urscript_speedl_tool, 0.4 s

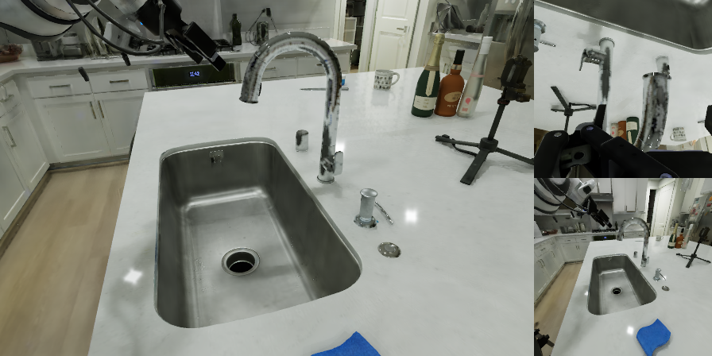R -116 128 678, 54 74 40, -60 0 80, 89. Camera 474, -1 51 86, 100 2 0

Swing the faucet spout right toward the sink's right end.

speedl(in_tool([-0.024, 0.016, 0.016, 0.01, -0.05, 0.03]), a=5)
rq_move(0)
